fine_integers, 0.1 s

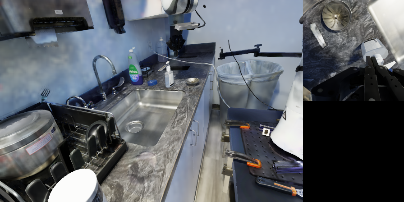R 501 -406 214, 8 -2 -100, 66 75 4, 4. Camera 294 536 402, 36 -81 -46, -93 -34 -14
50083,-40639,21378,10790,28684,136,362

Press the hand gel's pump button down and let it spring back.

52355,-40966,21448,11258,29161,-170,388
